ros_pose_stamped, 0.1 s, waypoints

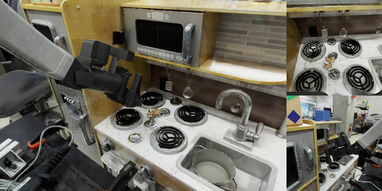R 560 70 160, 84 -5 -54, -6 -100 1, 73. Camera 199 -322 515, 62 57 -54, 65 -76 -6
pose: {position: {x: 0.5600, y: 0.0702, z: 0.1599}, orientation: {x: 0.878, y: -0.023, z: 0.477, w: 0.018}}
gripper: {position: 0.0734}

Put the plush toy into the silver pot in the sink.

pose: {position: {x: 0.5813, y: 0.0783, z: 0.1267}, orientation: {x: 0.883, y: -0.023, z: 0.468, w: 0.016}}
